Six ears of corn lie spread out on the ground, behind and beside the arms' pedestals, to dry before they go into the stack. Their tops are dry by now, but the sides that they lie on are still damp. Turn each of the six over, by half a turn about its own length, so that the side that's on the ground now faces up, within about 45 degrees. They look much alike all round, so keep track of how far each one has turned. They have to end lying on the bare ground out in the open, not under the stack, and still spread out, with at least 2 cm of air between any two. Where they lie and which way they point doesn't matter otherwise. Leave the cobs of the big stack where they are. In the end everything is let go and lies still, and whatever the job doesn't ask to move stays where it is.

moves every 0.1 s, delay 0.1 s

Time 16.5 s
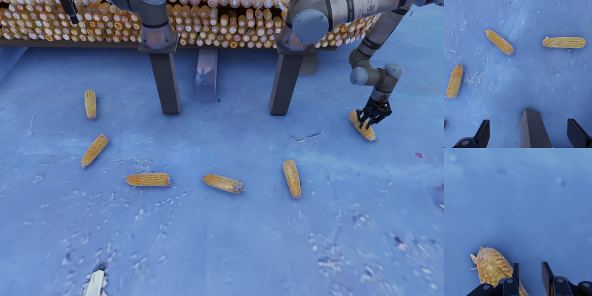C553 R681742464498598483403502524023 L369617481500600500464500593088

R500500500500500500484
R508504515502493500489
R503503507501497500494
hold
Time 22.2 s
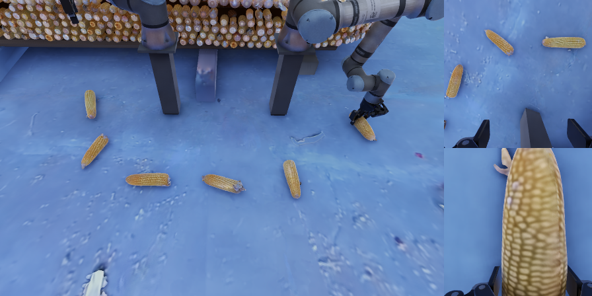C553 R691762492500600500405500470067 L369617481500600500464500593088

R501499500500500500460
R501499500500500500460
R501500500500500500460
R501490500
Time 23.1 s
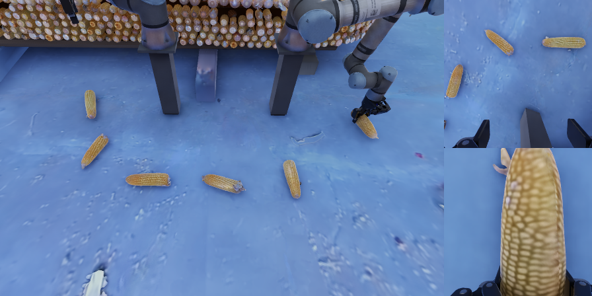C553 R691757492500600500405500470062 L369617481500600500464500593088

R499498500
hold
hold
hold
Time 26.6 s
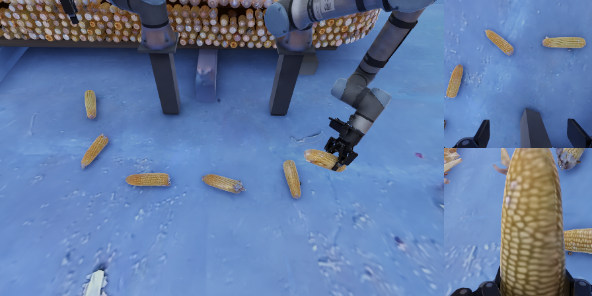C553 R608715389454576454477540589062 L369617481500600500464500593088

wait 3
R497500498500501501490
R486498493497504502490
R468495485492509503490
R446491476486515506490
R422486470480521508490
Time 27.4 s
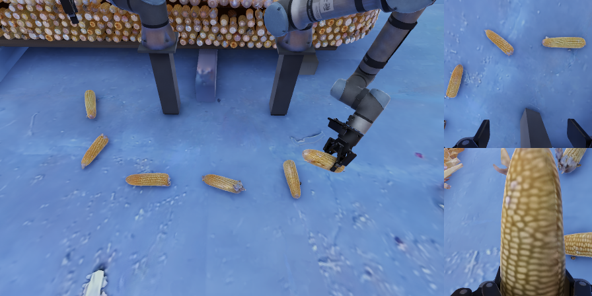C553 R604714387452574453479543588062 L369617481500600500464500593088

R400479466474526511490
R380472467468530513490
R403477476474524511490
R392471482471526513490
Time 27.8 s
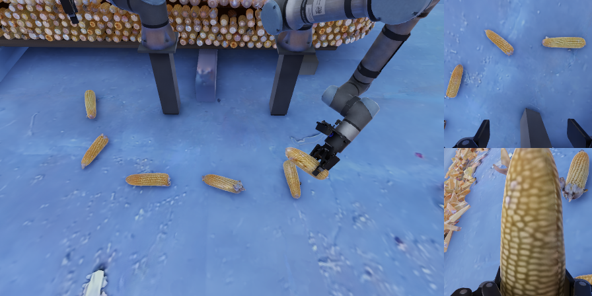C553 R582709379437560451492559581062 L369617481500600500464500593088

R382466490468528516490
R366458498463530519490
R392465502470524516490
R387460512468524519490
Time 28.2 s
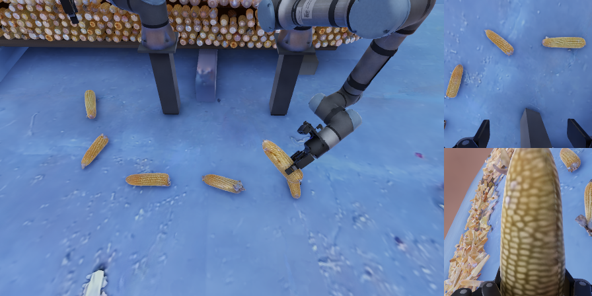C553 R555701375420538454501578563062 L369617481500600500464500593088

R386456523466524522490
R380450534463524526490
R406460530471519521490
R410459538471518523490
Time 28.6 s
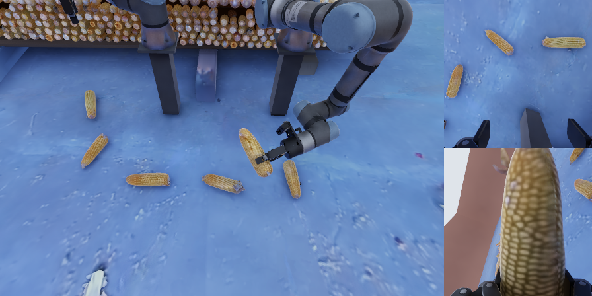C553 R527691379407512465497592539062 L369617481500600500464500593088

R416459544472516525490
R419457551472515527490
R425457556473514529490
R436461556476511528490
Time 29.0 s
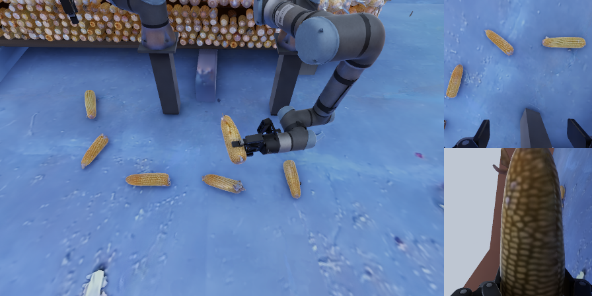C553 R505681388403486479482597517062 L369617481500600500464500593088

R448466551480509525490
R461473543484506521490
R473481531489504516490
R484489520493503510490
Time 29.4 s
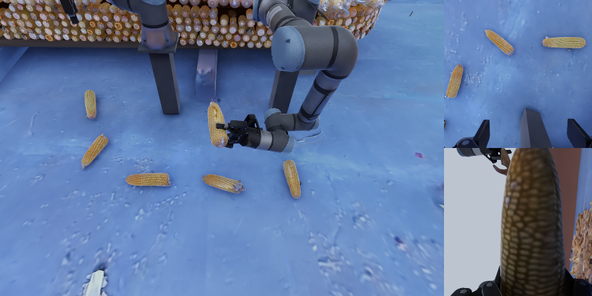C553 R492672401408463492462593502062 L369617481500600500464500593088

R491494511496501506490
R496498506498501503490
R498499503
hold
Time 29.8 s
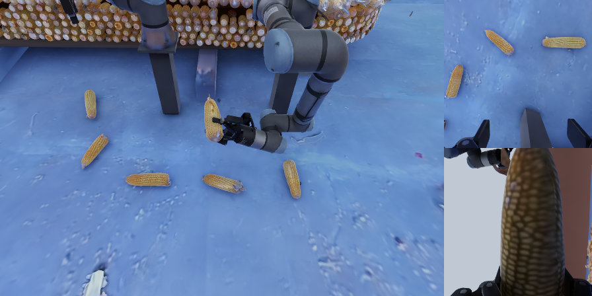C553 R489670404410456495456590498062 L369617481500600500464500593088

hold
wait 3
L501501497
L503503487498498499500
L506507471496495497500
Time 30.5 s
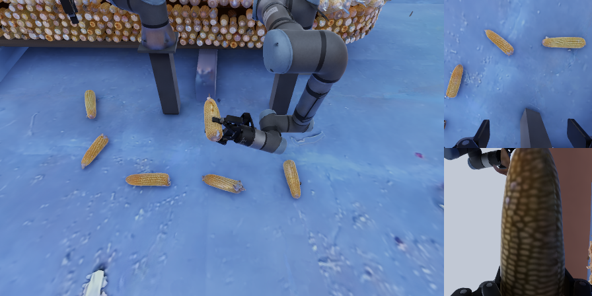C553 R488670405410456496456590498062 L369617481500600500464500593088

L511512451494492494500
L518518432492488491500
L527523413489484488500
L537528398487481486500
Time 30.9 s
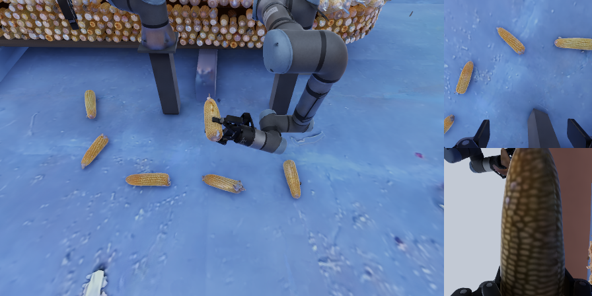C553 R488670405410456496456590498062 L372619471505600495459506591088

L549533386485478484500
L542527410488482487500
L553531407487480485500
L565535404486478483500
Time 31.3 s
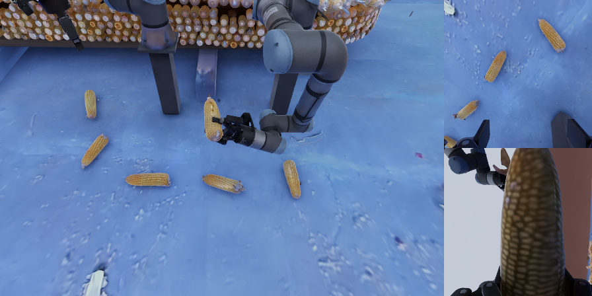C553 R488670405410456496456590498062 L382626446518597486447521582088

L582542398484474480500
L569534419487479484500
L582538422486477482500
L593541428486475481500
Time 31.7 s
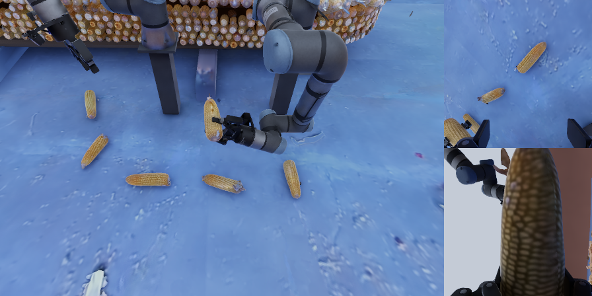C553 R488670405410456496456590498062 L398635424535592480437539567088

L609546432484472478500
L590537449488477482500
L598538459487476481500
L603539470487475480500
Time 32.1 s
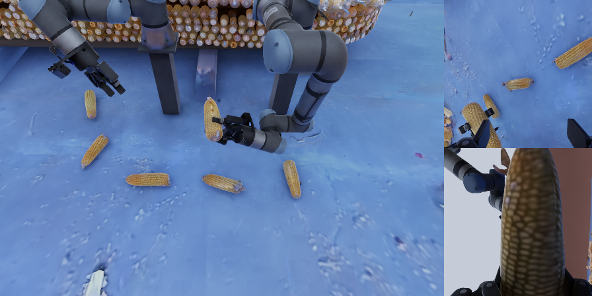C553 R488670405410456496456590498062 L421645408553582479433556548088

L612542480487473477500
L616543493487471476500
L614541506487471476500
L605538519488473477500
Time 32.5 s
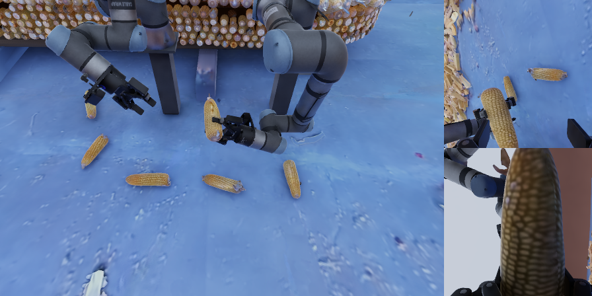C553 R488670405410456496456590498062 L447654402571569485436572527088

L594534528490475478500
L581529533491478480500
L566524534493481483500
L551519531495484486500
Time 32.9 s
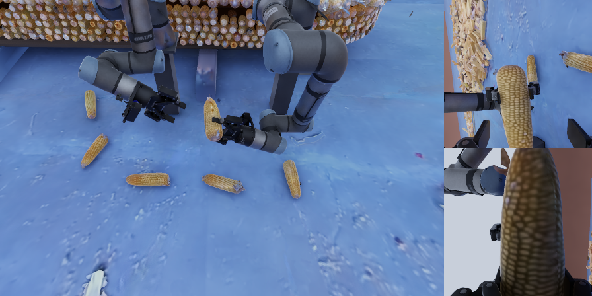C553 R488670405410456496456590498062 L470663407585553496447585507088

L536513525496489490500
L522509517498493494500
L512505510499496496500
L506503505499498498500
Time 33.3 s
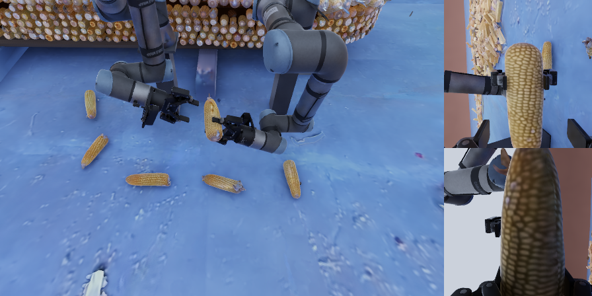C553 R488670405410456496456590498062 L480666414589545503455589499088

L503502503
L502501501
hold
hold
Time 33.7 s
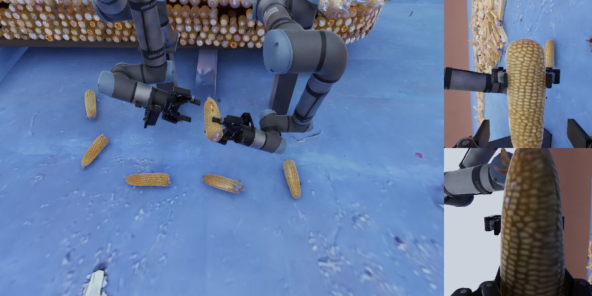C553 R488670405410456496456590498062 L481666415590544504456590498088

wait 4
L504503500
L516509499
L531516499
L545523500
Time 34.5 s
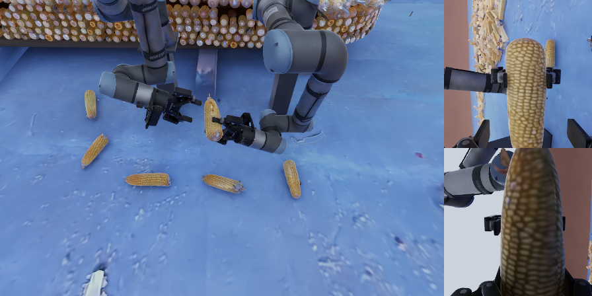C553 R488670405410456496456590498062 L482667415590544504456590498088

L551525502
L546522504
L533516504
L520509503
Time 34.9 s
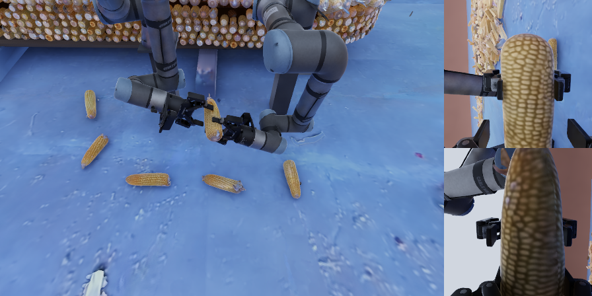C553 R488670405410456496456590498062 L493673415590544504456590498088

L510505502
L505502501
L502501500
hold
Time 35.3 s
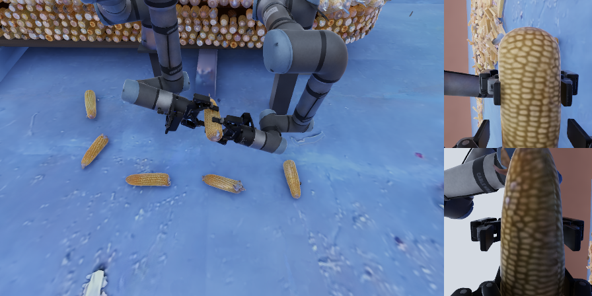C553 R488670405410456496456590498062 L497674416590544504456590498088

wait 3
L501501500
L505502500
L506503501
L506503501
L504502500
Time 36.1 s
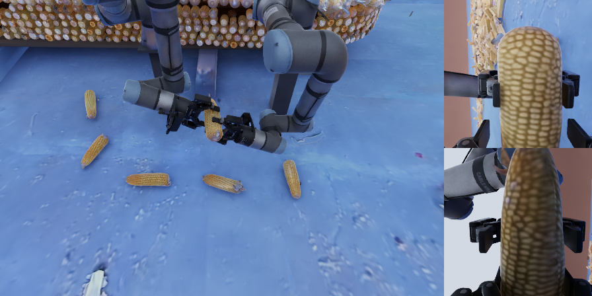C553 R488670405410456496456590498062 L498675416590544504456590498088

L502501500
hold
hold
hold
L500500500500500500460
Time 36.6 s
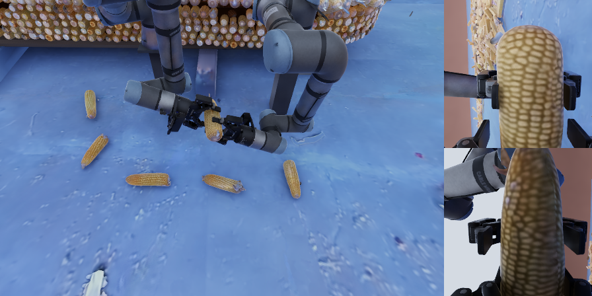C553 R488670405410456496456590498062 L499675416590544504456590498088

L500500500500500500460
L500500500500500500460
hold
L500500500500500500460
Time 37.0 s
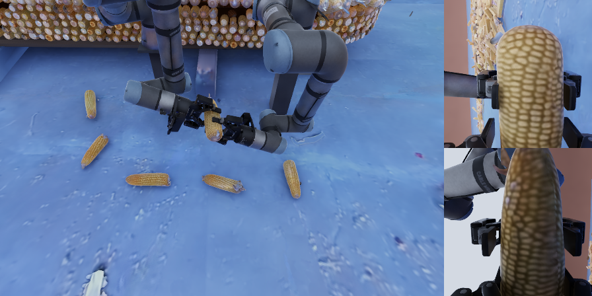C553 R488670405410456496456590498062 L499675416590544504456590498070

L500499500500500500460
L501499501500500499460
L501499500500500500460
R499501500500500499526 L501499500500500499460
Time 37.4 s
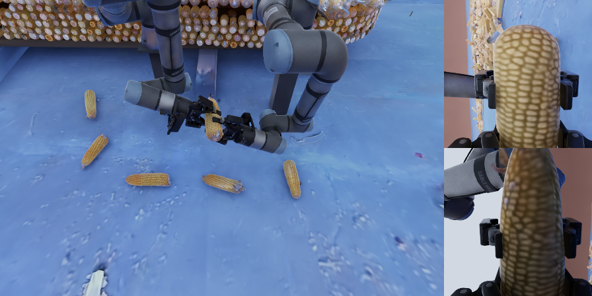C553 R489670405410456496456590498062 L499676416590544504456590498058

R499501500500500499526
R499501500500500499526
R499502500500500499526
R500501500500500500522
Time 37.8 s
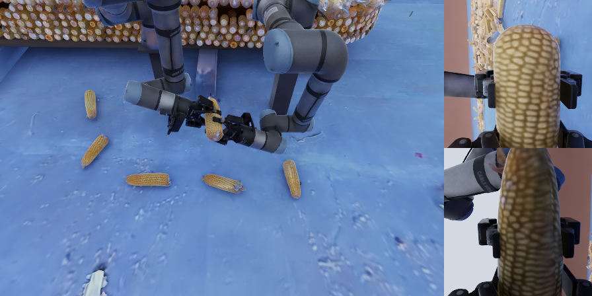C553 R488670404410456496456590498075 L499675416590543504457590498058

R500501500500500500505
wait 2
L494498499
L483493498
L467485497
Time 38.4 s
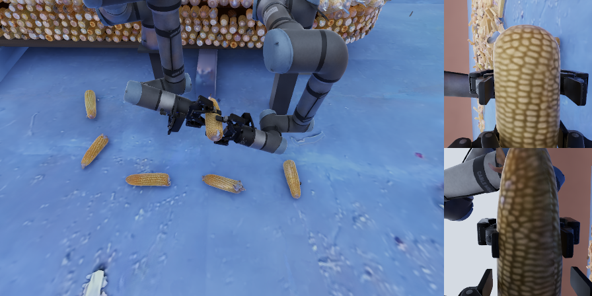C553 R488670404410456496456590497087 L499675416590543504457590498058

L455476497
L449472498
L455474500
L468481501
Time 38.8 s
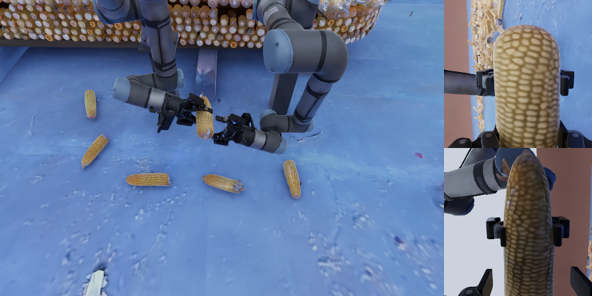C553 R488670404410456496456590498087 L489671415590544504456590498058

L480487501
L490492501
L495495500
L498497500
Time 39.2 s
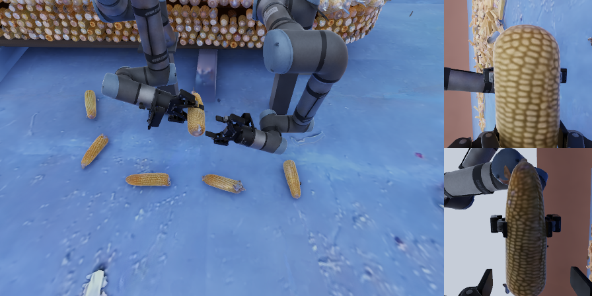C553 R488670404410456496456590498087 L483668415590544504456590498058

L499497500
L499498500
hold
hold
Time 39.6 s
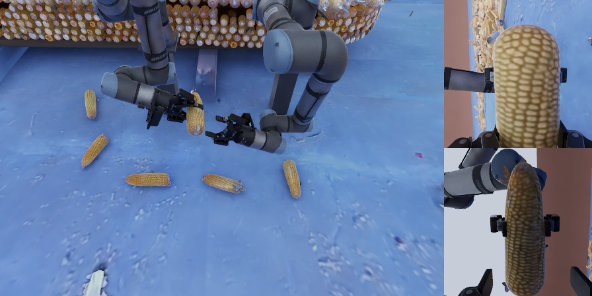C553 R488670404410456496456590498087 L483667415590543504457590498058

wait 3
L499504500501501501490
L495515498504503504490
L488532496509507508490
L479553494515513514490
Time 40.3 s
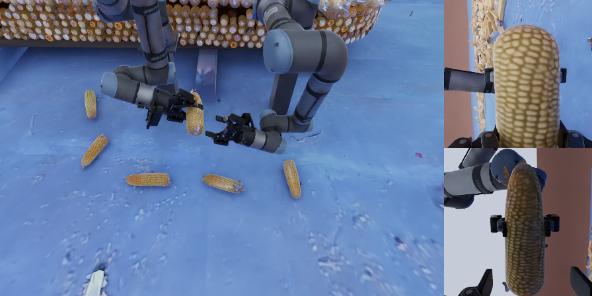C553 R488670404410456496456590498087 L482668415590544504456590499058

L468573493521519519490
L456591494526525524490
L444605497530531529490
L432615501532536532490
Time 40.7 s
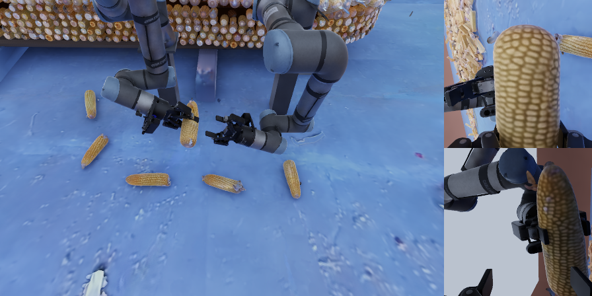C553 R488670404410456496456590498087 L476684413582557500445581520058

L444591503525529526490
L435594508526532527490
L426595514525535529490
L413602520527540532490
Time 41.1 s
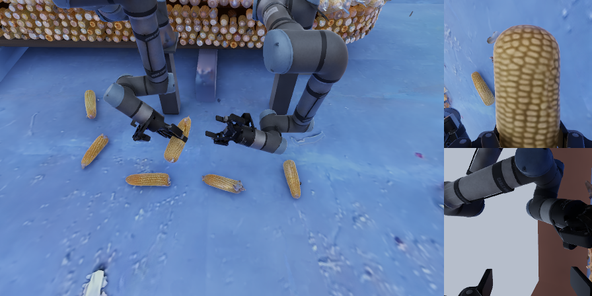C553 R488670404410456496456590498087 L461708413566575495437558552058

L429580518521533526490
L423579523520535528490
L419575528518537529490
L412574534517539531490
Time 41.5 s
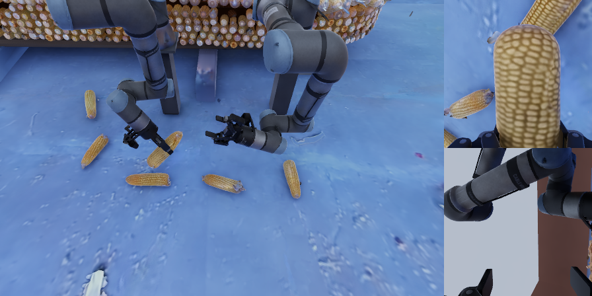C553 R488670404410456496456590498087 L443729417544590495446531579058

L409570538515540532490
L412561539513538530490
L421550537510533527490
L435538532507527522490
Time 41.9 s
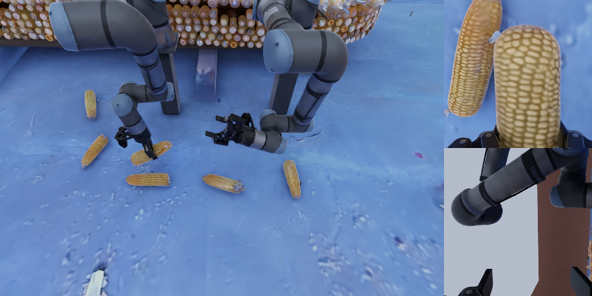C553 R488670404410456496456590498087 L422746425518598497470508595058

L452527525504520517490
L469517517503513511490
L482510510501508507490
L490506506501504503490
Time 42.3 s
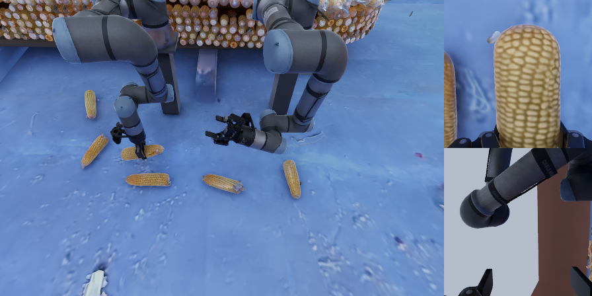C553 R488670404410456496456590498087 L409753431502600500487501599058

L495503503
L497502502
L498502502
L499502502
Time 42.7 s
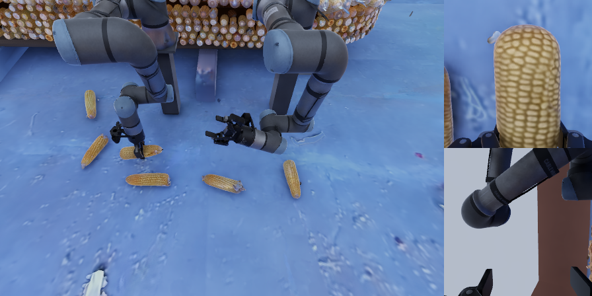C553 R488670404410456496456590498087 L407754432500600500490500599058

L500501502
L500501501
hold
hold
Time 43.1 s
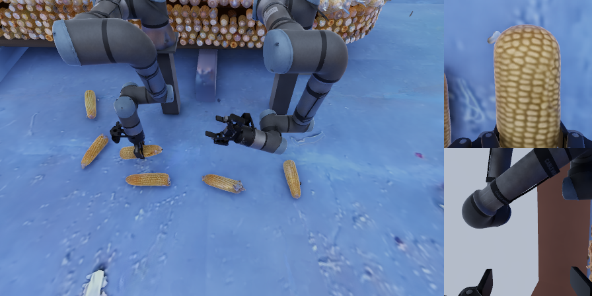C553 R488670404410456496456590498087 L407754432500600500490500599058

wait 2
L500506499
L500519499
L500525500
L500522500
L500516500
L500509500
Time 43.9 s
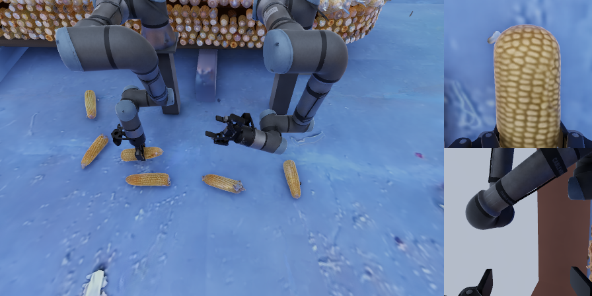C553 R488670404410456496456590498087 L407759432500600501490500599058

L500505499
L500502499
hold
hold
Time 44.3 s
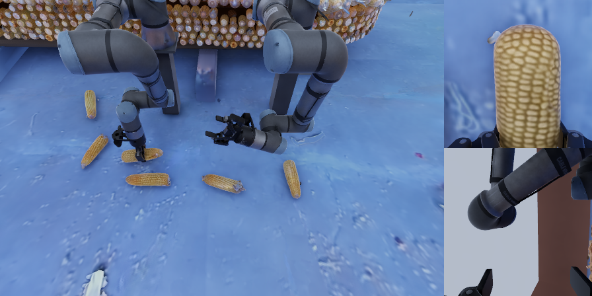C553 R488670404410456496456590498087 L407761432500600500490500599058

hold
hold
L500500500500500500530
L500500500500500500530
L500500500500500500530
